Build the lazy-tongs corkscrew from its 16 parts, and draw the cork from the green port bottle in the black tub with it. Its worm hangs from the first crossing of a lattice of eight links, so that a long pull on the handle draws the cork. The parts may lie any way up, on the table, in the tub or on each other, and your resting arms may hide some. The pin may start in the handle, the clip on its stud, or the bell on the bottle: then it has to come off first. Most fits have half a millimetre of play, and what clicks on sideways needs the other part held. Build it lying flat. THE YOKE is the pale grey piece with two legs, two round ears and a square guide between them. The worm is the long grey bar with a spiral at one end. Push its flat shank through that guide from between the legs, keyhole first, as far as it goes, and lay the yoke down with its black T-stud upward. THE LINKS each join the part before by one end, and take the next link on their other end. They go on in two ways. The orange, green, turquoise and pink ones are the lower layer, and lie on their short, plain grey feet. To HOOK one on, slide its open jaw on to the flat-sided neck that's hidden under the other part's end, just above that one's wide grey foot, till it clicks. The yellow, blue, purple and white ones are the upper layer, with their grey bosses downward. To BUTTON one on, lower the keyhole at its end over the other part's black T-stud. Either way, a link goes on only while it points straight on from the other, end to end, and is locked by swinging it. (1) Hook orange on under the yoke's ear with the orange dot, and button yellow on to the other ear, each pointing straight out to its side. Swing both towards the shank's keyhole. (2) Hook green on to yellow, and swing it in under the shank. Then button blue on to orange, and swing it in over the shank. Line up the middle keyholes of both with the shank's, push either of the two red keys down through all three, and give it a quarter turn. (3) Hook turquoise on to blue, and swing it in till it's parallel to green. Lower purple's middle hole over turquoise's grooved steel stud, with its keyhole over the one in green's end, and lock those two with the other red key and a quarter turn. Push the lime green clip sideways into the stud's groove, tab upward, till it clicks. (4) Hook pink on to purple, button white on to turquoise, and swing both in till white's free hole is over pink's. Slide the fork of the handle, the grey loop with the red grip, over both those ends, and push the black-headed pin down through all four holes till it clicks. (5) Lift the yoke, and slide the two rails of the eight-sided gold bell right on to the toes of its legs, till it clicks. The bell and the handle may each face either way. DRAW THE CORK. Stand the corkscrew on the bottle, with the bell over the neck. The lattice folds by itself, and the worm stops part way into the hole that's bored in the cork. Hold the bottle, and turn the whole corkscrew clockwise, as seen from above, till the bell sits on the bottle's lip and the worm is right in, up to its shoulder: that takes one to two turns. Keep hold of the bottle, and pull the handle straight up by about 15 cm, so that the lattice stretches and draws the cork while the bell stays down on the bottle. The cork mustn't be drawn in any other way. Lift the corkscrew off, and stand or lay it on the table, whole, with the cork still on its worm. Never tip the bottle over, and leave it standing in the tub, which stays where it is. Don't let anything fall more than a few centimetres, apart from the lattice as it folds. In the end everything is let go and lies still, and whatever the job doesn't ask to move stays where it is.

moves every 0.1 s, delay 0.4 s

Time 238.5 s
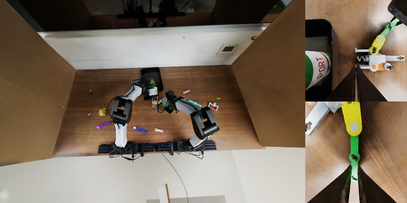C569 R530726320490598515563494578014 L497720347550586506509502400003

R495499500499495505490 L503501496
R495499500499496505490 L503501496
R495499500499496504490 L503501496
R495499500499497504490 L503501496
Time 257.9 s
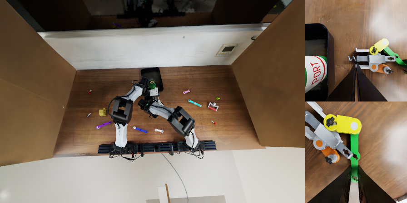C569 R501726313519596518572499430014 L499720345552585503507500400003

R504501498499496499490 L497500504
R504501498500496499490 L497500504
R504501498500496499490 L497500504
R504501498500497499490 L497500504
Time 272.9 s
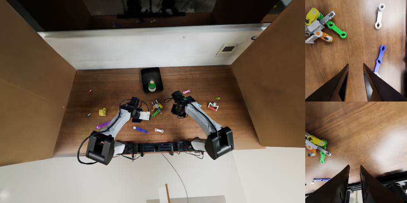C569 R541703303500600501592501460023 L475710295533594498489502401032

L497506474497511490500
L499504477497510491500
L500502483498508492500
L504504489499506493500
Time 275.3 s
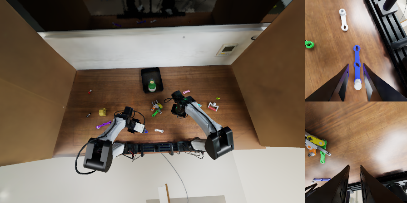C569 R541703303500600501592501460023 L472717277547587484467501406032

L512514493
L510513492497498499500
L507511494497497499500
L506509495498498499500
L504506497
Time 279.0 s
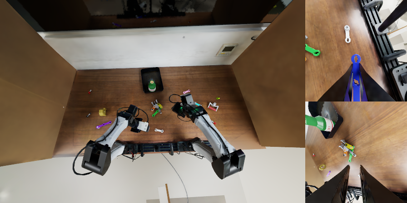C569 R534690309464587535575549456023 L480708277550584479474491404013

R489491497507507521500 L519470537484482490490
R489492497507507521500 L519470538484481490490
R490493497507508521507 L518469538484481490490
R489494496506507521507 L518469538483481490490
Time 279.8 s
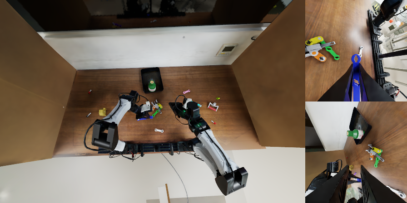C569 R526677314441548565538588470028 L491695297568567472504458409013

R496498503505511519500 L517469537481481491490
R497500504505512519500 L516469536480481491490
R499503505504512519500 L516468537480481490490
R500504506504512518500 L517468537481481490490
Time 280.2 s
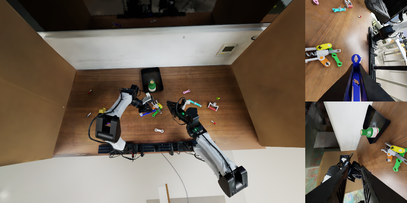C569 R521670314435522573514597483029 L496688307577558473516442420013

R500504508503512517500 L517468537480482490490
R499505510503512516500 L516467535478482491490
R498507516500510510500 L516468534477483491490
R497511522496508504500 L515468533476483491490
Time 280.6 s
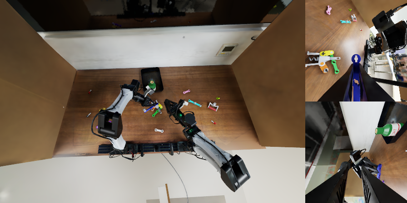C569 R517663315438496579490599498029 L501682316585548479525427436013

R499503516498506502500 L515469532476483491490
R501491508502504504500 L514472528476485492490
R503492503502503503500 L511478519477489494490
R503495501501502502500 L509481515480491495490
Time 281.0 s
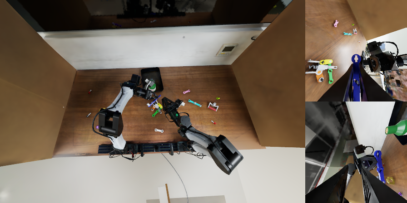C569 R514663319446483583476597504029 L506675328592538489529417453013

R502494501501502502500 L508482516485492495490
R502495501 L507483516488493496490
R502495500 L506486513490494497490
R501496499 L505488512493495497490
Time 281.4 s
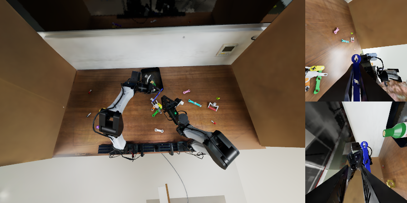C569 R514663322449484584475597503029 L510669336595531497529408474013

R500497499 L505488512495496497490
R500497499 L504490511495496498490
R500497499 L504491511495496499490
R500497499 L504491512496496499490
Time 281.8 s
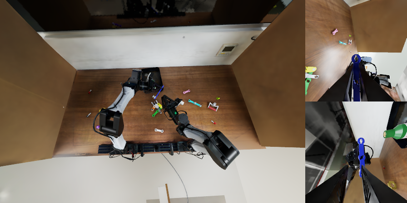C569 R514663323450483585474596504029 L512666340596527500527405487013

R500497499 L503492512499496499490
R500498499 L502492511
L502493508
L501494507
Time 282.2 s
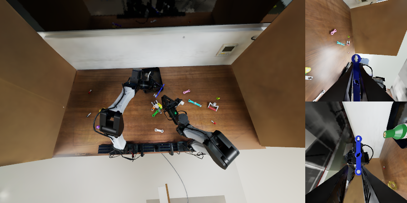C569 R514663323451483585474596504029 L513664341597525502525403494013

L501494506
L501494506
L501495505
L500497503
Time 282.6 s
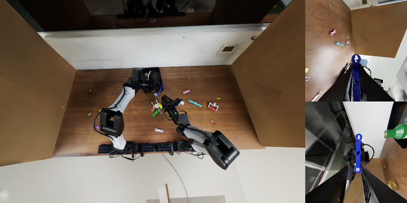C569 R514662322451482585473596505029 L514664342597525503525403497013

hold
hold
hold
R494500504
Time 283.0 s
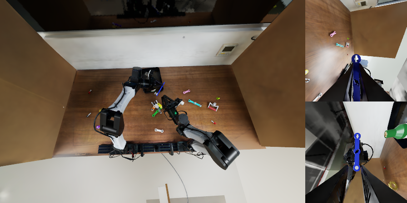C569 R514662322451482585473596505029 L514662344597525505525403496013

R489500508500499499500
R488501514
R491505515
R493505513499501498500
R495505512
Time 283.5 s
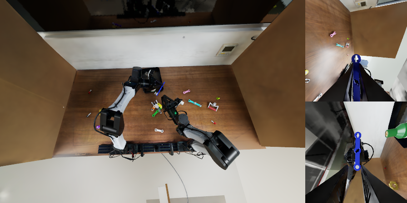C569 R514661323450481585473596505029 L514662344597525505525403495013

R497506510498501498500
R497506509498501497500
R497506510498501497500
R497508511498501497500
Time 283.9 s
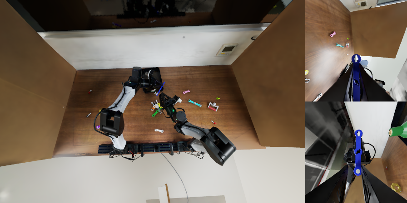C569 R510660326450480584472596506029 L514662344597525505525403495013

R497510511498501497500
R497510510498501497500 L501500498
R497508508498501497500 L503499497
R498507506498500497500 L503499496
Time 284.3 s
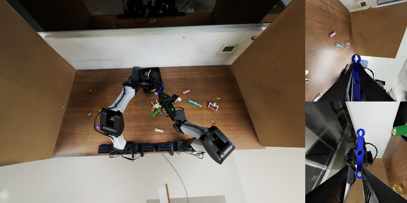C569 R509658328450479584472596507029 L514662344597525505525403495013

R498506506 L503499496
R498506506 L503500496
R498506505 L503500496
R498506504 L503500496
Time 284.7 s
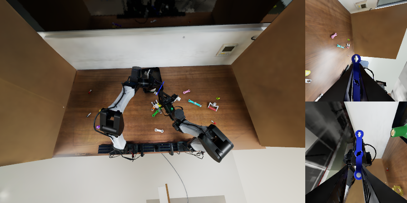C569 R509659329451481585472596506029 L513662345597525507526403495013

R497505503 L503500496
R498503501 L502500497
R501504500 L495502503
R502503499 L493502506
R502502499 L494502505
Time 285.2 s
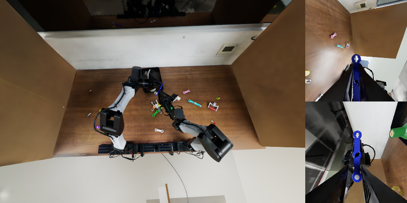C569 R508660330451482585473596505029 L514662344597525505525403494013

R502502499 L494502505
R502502499 L495502504
R502502499 L497502503
R502502499 L499502502
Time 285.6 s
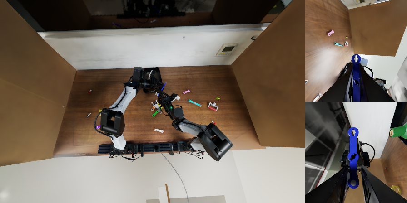C569 R508660331450483585474596504029 L516661342597524502524403494013

R501502499 L499502501
R501502499
R501502499
R501502499
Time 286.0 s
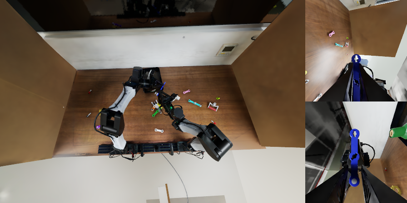C569 R508660331450483585474597505029 L515662343597524503524403494013

R501502499500500500471
R501502499500500500471
R500501499500500500486
R501500500500501500487
